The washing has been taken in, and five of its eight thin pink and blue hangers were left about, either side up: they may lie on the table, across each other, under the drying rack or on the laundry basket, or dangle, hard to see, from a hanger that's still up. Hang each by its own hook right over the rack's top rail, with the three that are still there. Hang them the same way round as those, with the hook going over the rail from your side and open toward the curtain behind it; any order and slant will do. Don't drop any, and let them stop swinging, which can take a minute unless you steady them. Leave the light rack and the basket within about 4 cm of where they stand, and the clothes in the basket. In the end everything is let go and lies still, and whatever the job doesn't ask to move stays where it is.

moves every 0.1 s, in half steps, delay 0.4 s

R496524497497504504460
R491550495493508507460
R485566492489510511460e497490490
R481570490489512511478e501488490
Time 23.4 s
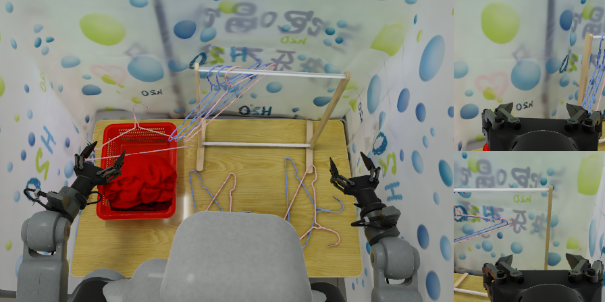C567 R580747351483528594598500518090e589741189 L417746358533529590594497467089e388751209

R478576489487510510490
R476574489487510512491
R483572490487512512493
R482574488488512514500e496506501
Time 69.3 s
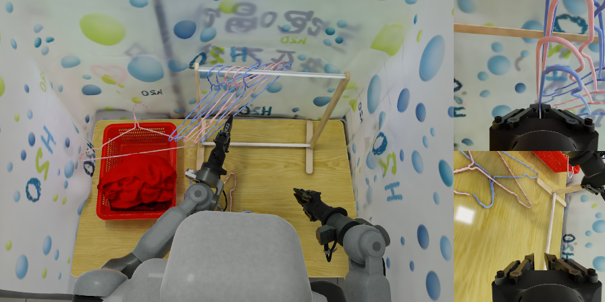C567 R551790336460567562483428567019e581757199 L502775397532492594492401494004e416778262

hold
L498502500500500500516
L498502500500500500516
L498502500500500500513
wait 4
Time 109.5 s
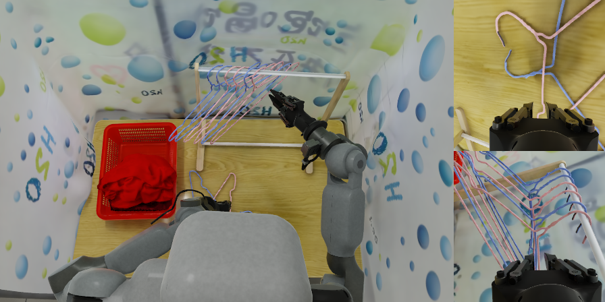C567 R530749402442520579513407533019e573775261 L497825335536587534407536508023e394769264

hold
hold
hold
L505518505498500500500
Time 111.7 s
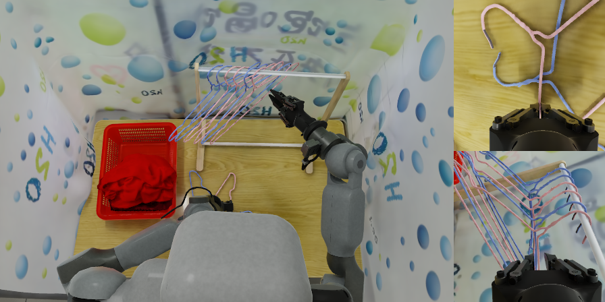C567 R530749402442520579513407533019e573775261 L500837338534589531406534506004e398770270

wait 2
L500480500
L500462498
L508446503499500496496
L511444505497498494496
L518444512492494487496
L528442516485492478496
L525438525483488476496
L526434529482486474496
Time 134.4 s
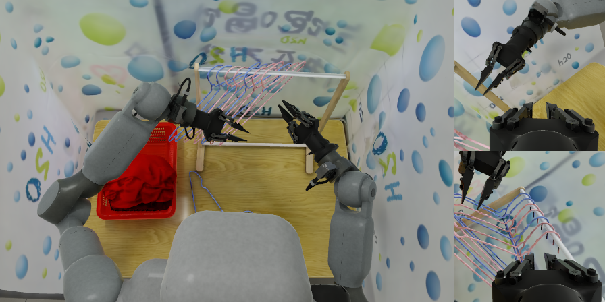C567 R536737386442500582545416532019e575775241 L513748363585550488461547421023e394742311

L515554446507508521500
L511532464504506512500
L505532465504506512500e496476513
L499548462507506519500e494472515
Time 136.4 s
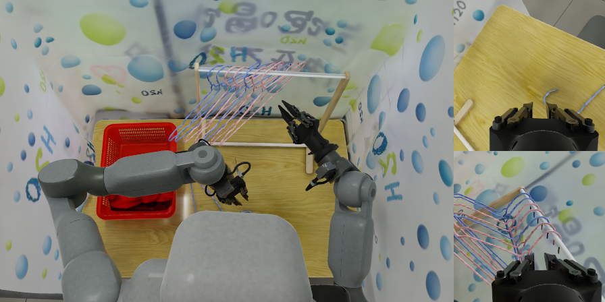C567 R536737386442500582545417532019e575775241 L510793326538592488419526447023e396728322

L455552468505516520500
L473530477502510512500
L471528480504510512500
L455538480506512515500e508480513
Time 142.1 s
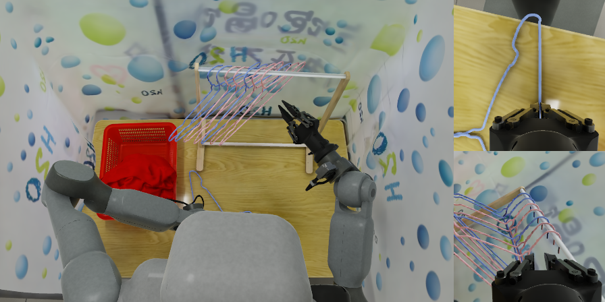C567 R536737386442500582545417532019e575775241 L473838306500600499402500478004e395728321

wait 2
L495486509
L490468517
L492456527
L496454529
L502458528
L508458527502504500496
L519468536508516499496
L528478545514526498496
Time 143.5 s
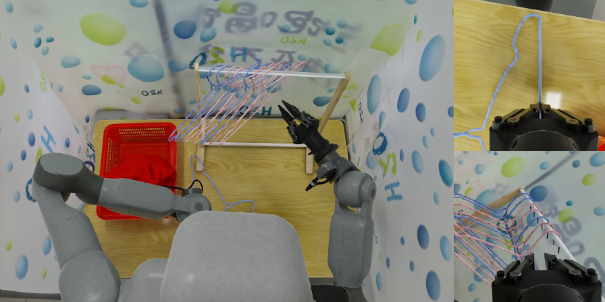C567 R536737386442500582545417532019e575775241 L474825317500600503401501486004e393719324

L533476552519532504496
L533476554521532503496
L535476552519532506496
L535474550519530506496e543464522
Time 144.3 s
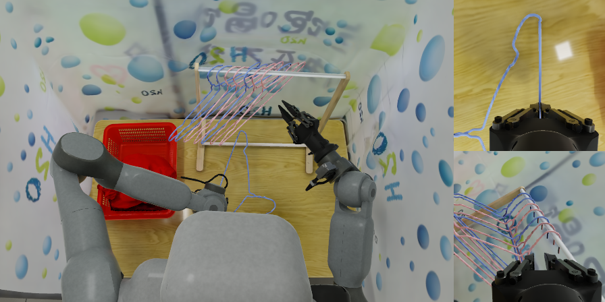C567 R536737386442500582545417532019e575775240 L488817338504596528406494533004e406709333

R493566461491500477506 L523480533515520506496
R493566461491498479506 L525478533515520506496
R492566459491498479505 L525478533517518506496e513496504
R494566458491500477500 L527478533517518504496e510502503
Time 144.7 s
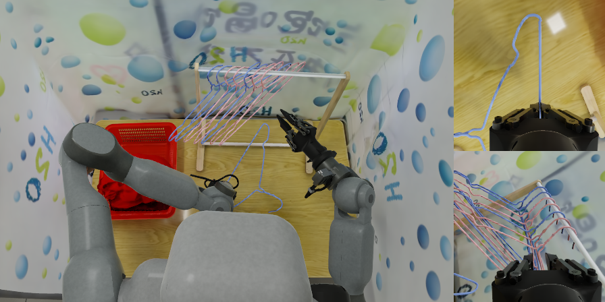C567 R535746381444510582535413535025e576774235 L495811347507591540414485549004e414703337

R492540473494500487500e516484472 L514488516508510501496
R492540473492498487500e519484473 L515488518508510503496
R496556466491498481500 L522484527515516504496
R494564458491500479500 L529480535517518506496
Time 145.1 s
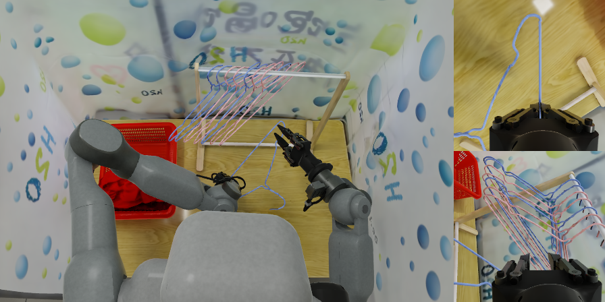C567 R535758375446522581523411539032e578772227 L500807354509587549422476558004e418701338

R494540473494500487500 L513488520511510505496e500512498
R494538473492498487500 L515486522510508503496e496520499
R498552466491498481500 L521488523513512504496
R494564456489498479500 L531482532519516504496
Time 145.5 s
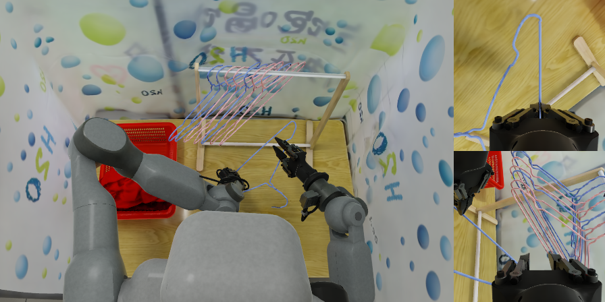C567 R534768369450533580512411544033e580769221 L504804358513583555429469563004e420700338

R494540471492500487500 L517490520510510503496
R496538470492500487500 L512494517509508505496e498518498
R499550464492498483500e517480478 L519488524515510504496e500524498
R497554460492498483500e517478476 L519490522512510502496
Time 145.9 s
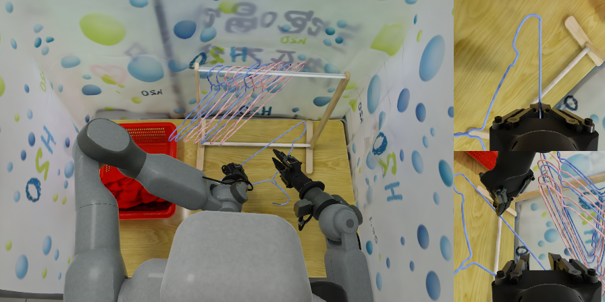C567 R534779362455545578499413549033e581766215 L509801364517577562437460567004e422702339

R498540470494498487500 L514492516510508503496
R497532476494498489500 L507494507506502501496e496518497
R502530482494500489500 L500498502e485524494
R500526484495498493500
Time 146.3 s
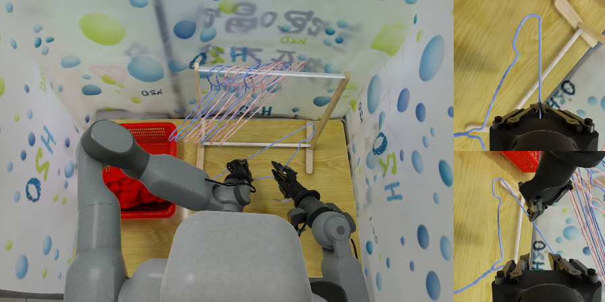C567 R534788355461554575489417554033e582763211 L513799368520571567444452567004e423704339

R500522488495498495500 L500496502
R503520490497500494500 L501496504
R503518490497500494500e489502493 L500496502e487518494
R501516490497500494500e487504494 Le485522494
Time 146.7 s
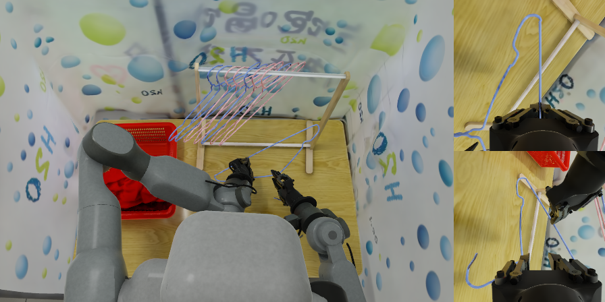C567 R534795351466559573482420557033e583761208 L514799369520569569446449567004e423706338

R501514494
R499514492497500496500
R501512494
R497506496
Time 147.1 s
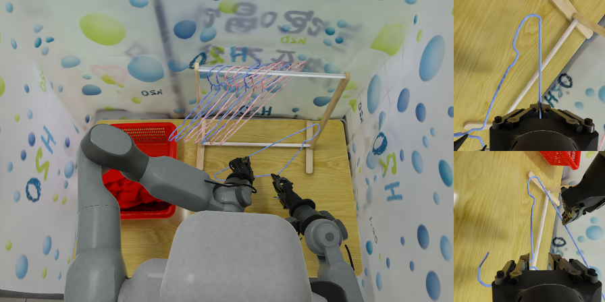C567 R535798349468562572479422559033e583761207 L514798369520569569445449567004e422708338

Re490504499
Re490504499
hold
hold
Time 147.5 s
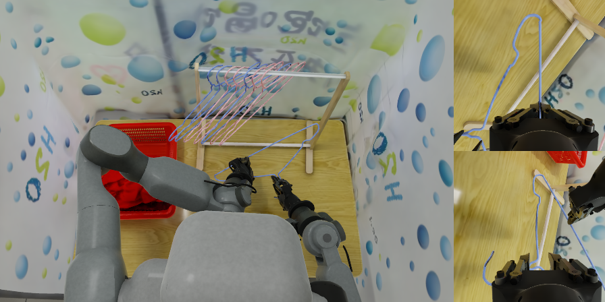C567 R535800348470564571477423560033e582761207 L514798369520569569445449567004e421709338

hold
R498512512
R493520523500498502500
R489520526
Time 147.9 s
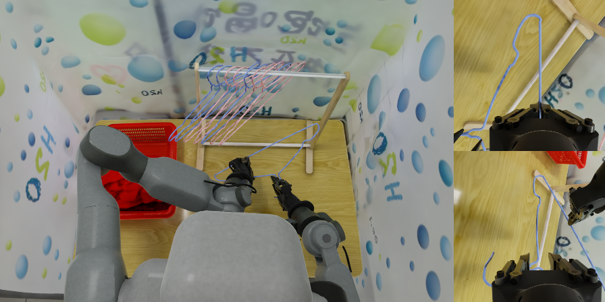C567 R535800348470564571477423559033e581762207 L514798369520569569445449567004e421709337

R493514521
R492510517e471522512
R492508515e465522511
R492506515
R494506513
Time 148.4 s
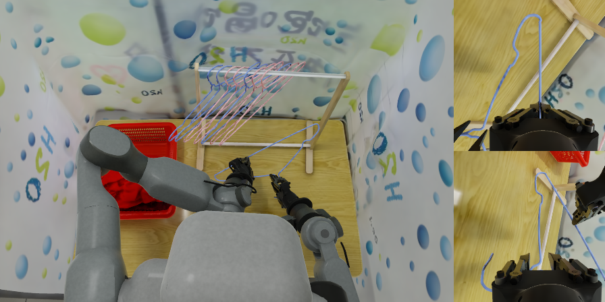C567 R534804351469564570477423560033e580764210 L514798369520569569445449567004e421709337

R494508513
R494508513e471516508
R493502509500500500467e473514506
R497498504500500502467
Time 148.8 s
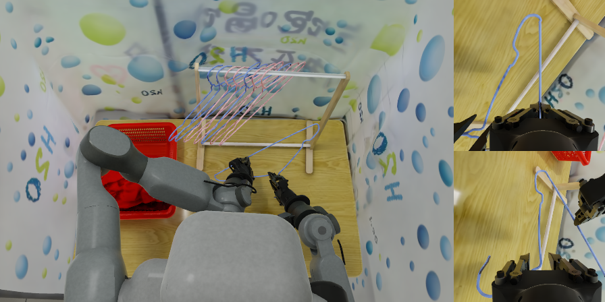C567 R533806354469564571477423559033e576767211 L514798369520569569445449567004e421709337

R499496504502500500479
hold
hold
hold
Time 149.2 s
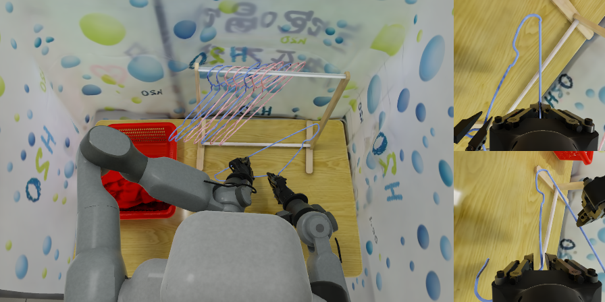C567 R532808356469564570477423560013e573769213 L514799369520569569445449567004e421709337

hold
hold
hold
hold
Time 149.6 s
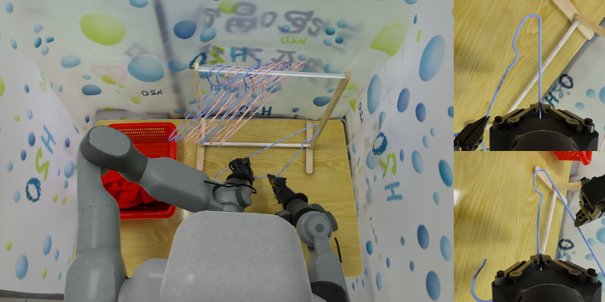C567 R532808356469564571477423559004e573769213 L514799369520569569445449567004e421709337

L500500502500500500516
L500500502500500500516
L500500502500500500513
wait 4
L496486484
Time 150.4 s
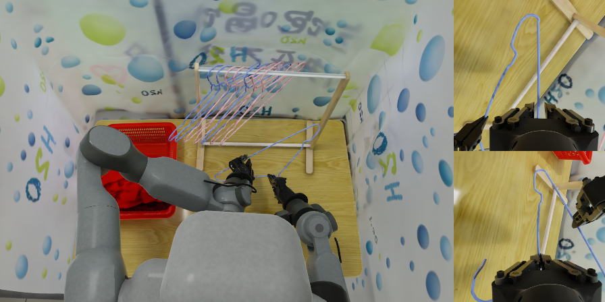C567 R532808356469564571477423559004e572769213 L514798370520569569445449567019e421709337

L492472469
L490466457
Re484506498 L489466451
Re480506499 L485502450490500499500
L485538448484498498500
L484542458488498498500
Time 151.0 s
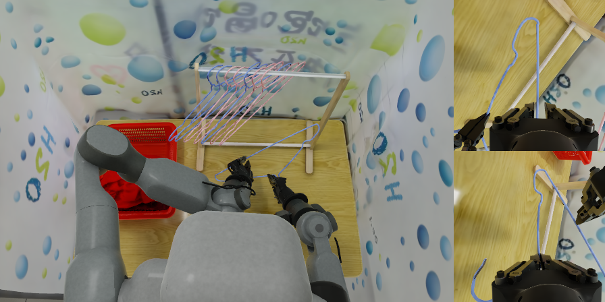C567 R532808356469564571477423559004e572769213 L513795366520569570445449566019e419708337

L484546454488498500500
L481552450486496498500
L481552450484498498500
R498498498499502508496 L482552452484498500500
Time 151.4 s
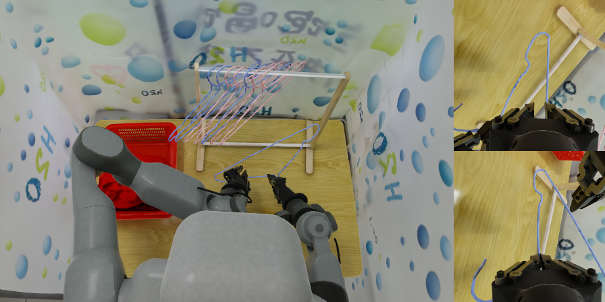C567 R532808356469564571477423559004e570770213 L510795358520572566444453568019e417709337

R497494496500502514496 L481552450486496498500e482538484
R499498496502504512496 L481550450486496498500e482538482
R499496492501506520496 L479550450486496498500
R495492491500508530496 L483552450486498498500
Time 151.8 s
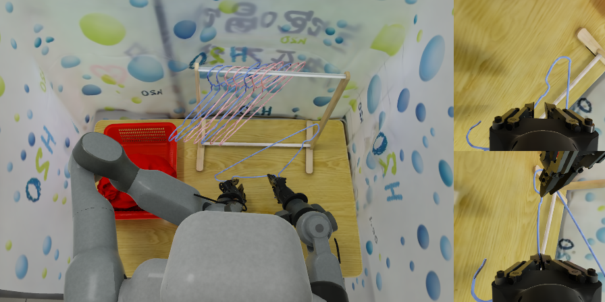C567 R532807356468563571478423559004e570770212 L507806349520579558442462572019e414715335

R503498494501508520496 L485542460488498500500
R501496492501508522496e507486479 L492518483
R494490489501508534496e513484476 L495506495
R502494486499508534496 L497504496
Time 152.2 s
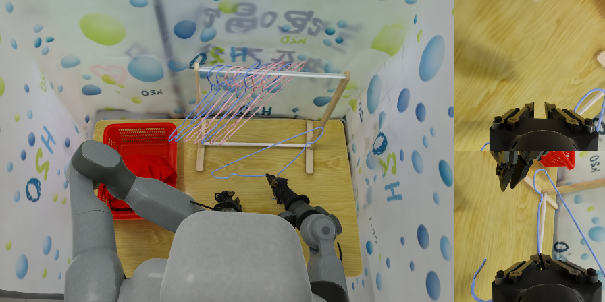C567 R531806356463559572488420559004e568769210 L504814341520583552439469573019e412721332

R505494489501510534496 L497502496
R503488492501510536496
R503490490499510536496e512486482
R503488494499510536496e520484485
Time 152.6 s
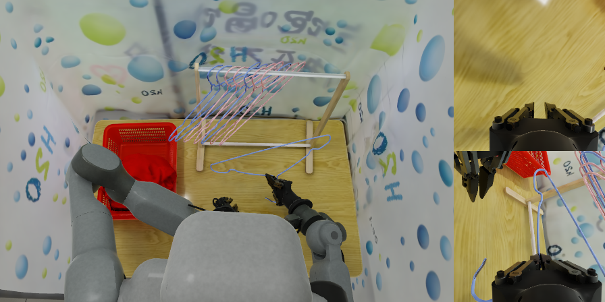C567 R530803355456549575509419558004e568767206 L502819336520585548438473574019e411723331

R501494490497506535496
R501490494495508535496
R506488499495510535496
R504486499495510535496e509492495
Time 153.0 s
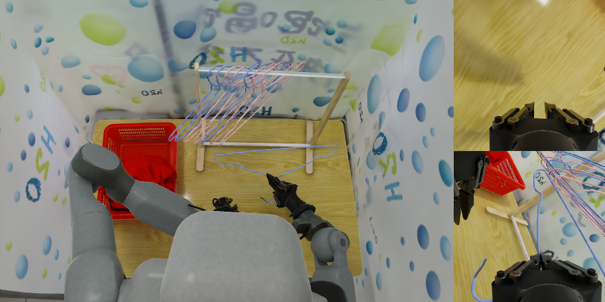C567 R530798354450535579535424555004e566766202 L502819336520585548438473574019e411723331

R504486499495508535496e517490494
R500488498495506535496
R502486502495508535496
R503482504493508535496e506496499
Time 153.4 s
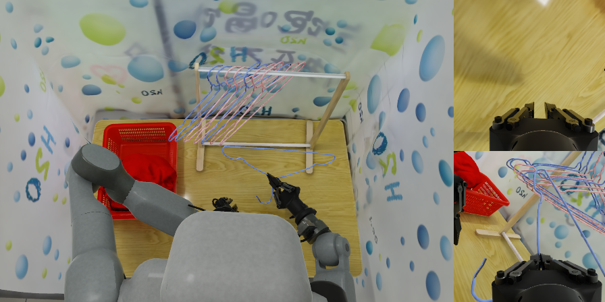C567 R530794353447521582559440554004e566765201 L502819336520585548438473574019e411723331

R503480506491508538496e514496500
R503482506491506536496
R503482510490506534496
R506476513493506535496
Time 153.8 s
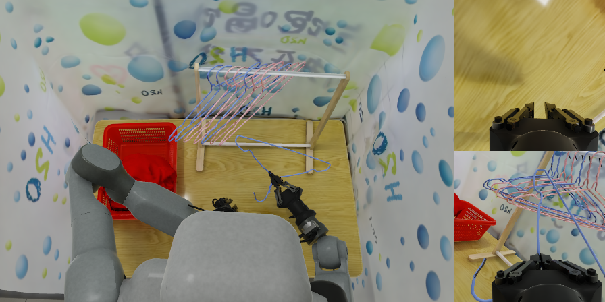C567 R531790354448510585576460552004e566764200 L502819336520585548438473574019e411723331

R506472515493506535496e509502507
R508474517491506536496e517500508
R506474517488504534496
R507470521488504534496 Le505492505
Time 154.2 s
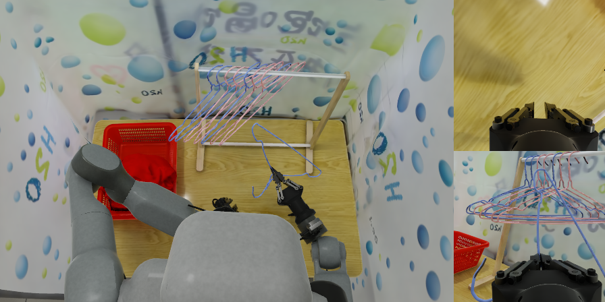C567 R532786356450503587585483550004e567764200 L502819336520585548438473574019e411723331

R509464525488504534496 Le505492505
R512464527488502534496e513506519 L503498504
R512462531488502534496e517506522
R510466531486500532496
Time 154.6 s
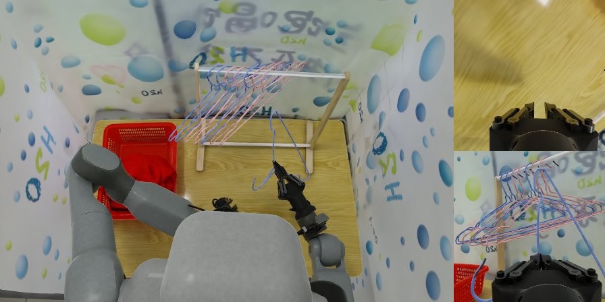C567 R534781359454497589588510546004e568765202 L502819336520585548438473574019e411723331

R508460533486500532496
R513460537484502532496
R511458539484502532496
R511456539484502530496e507514535
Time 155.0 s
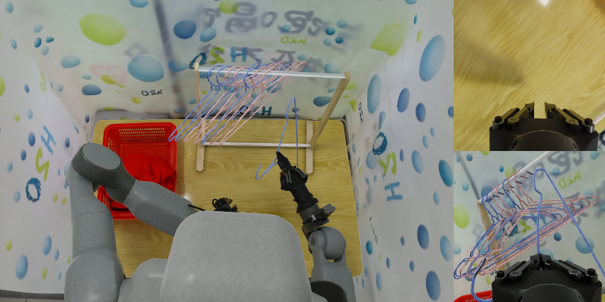C567 R537774365457495590582541541004e568767206 L502820336520586548438473574019e411723331

R509456539484502530496e513512539
R503458536482500529496
R501458536482502529496
R501450536484504530496e508512543
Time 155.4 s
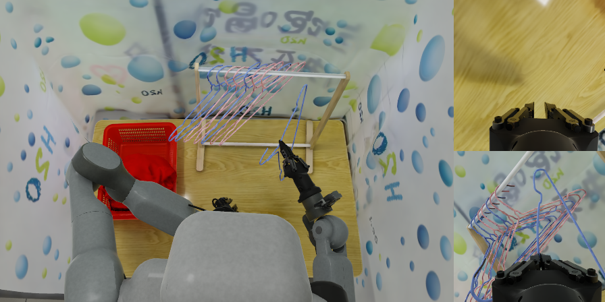C567 R538768372459497591571562534004e567770211 L502819336520585548438473574019e411722331

R497452535482506531497e520508544
R488458530479504527497
R484456528482504529497
R484452528482508529497e503510550
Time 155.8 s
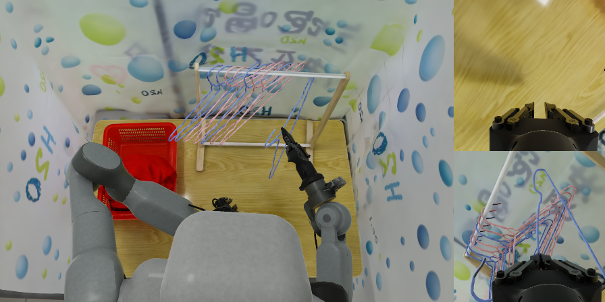C567 R540760380461502592552583520004e566774220 L502819336520585548438473574019e411722331

R481454527482510529497e517504552
R469460524481506525497
R465462529479508527497
R464460531483510526497
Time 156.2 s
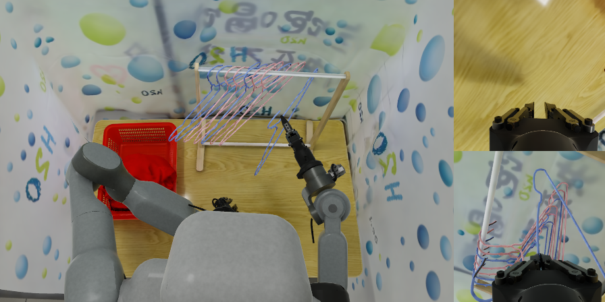C567 R539754387465509593532595503004e565777230 L502820336520585548438473574019e411722331

R462462529487510522497e491504568
R467472523488508518497e508498557
R472480518491502509496
R478488517493502507496
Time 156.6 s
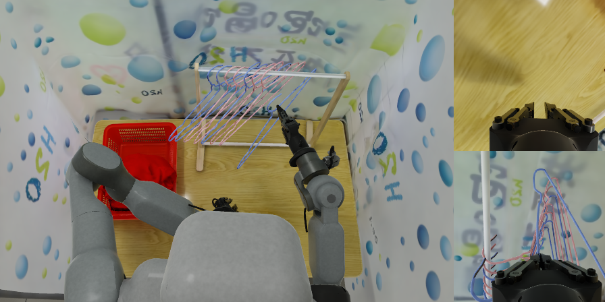C567 R535748392470519593513598485004e564779242 L502820336520585548438473574019e411722331

R482492515495504507496
R483494510495504505496e507496525
R485496510495502505496e515494524
R487496510496500503496
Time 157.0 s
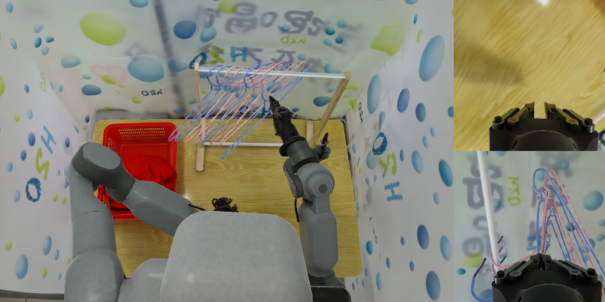C567 R530744397472524593501597476004e562779253 L502820336520585548438473574019e411722331

R489498511495502505496
R491498507495502505496
R492496503
Re508498503
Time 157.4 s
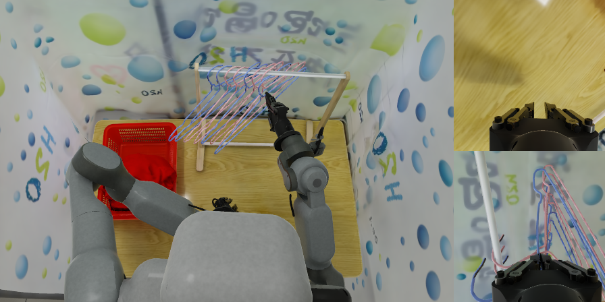C567 R527743399474526593496596472004e562779258 L502820336520585548438473574019e411722331

Re510498501
hold
hold
hold
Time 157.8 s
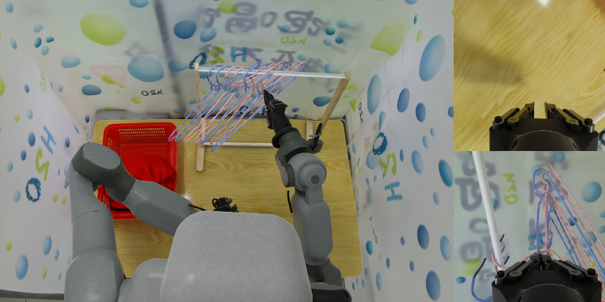C567 R526742400474528593494595470004e560778261 L502820336520585548438473574019e411722331

R521502521
R540502541502500498496
R552500546
R536500529
R525512519
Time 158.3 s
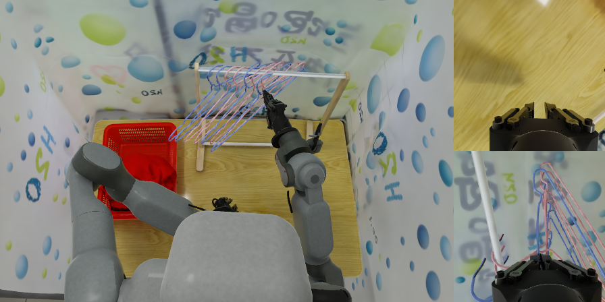C567 R526742401474528592494595470004e562778262 L502820336520585548438473574019e411722331

R516522514
R513528510
R511526507
R511520505
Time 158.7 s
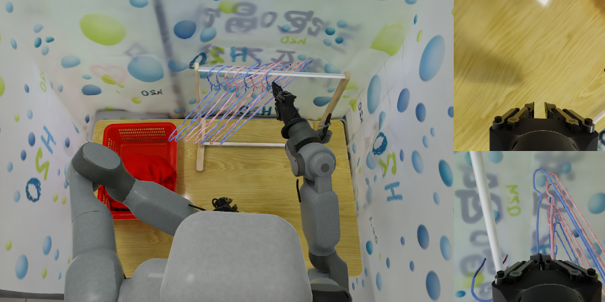C567 R533743408474527593495595471004e564777265 L502820336520585548438473574019e411722331

R508518503
R506518501
R504520501
R506520501
